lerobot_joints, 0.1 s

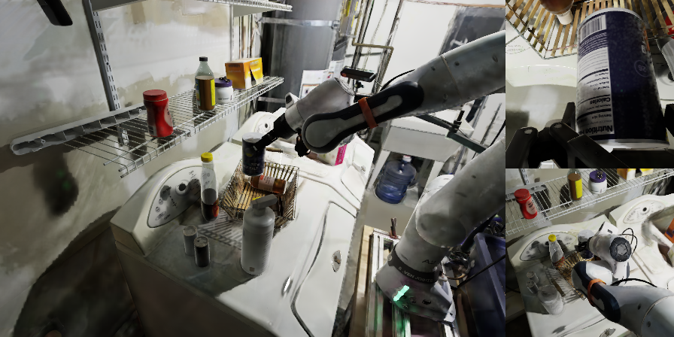R joints -15 -22 13 -151 20 174 -15, 556 -44 246, 70 -6 -72, 8 100 -1, 82. Camera 261 662 628, 34 -78 -53, -90 -43 5
{"j1.pos": -14.9, "j2.pos": -22.5, "j3.pos": 12.8, "j4.pos": -151.0, "j5.pos": 19.7, "j6.pos": 173.7, "j7.pos": -14.8, "grip.pos": 98}

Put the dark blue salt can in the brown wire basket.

{"j1.pos": -13.6, "j2.pos": -22.3, "j3.pos": 11.5, "j4.pos": -151.7, "j5.pos": 20.8, "j6.pos": 175.4, "j7.pos": -15.7, "grip.pos": 50}
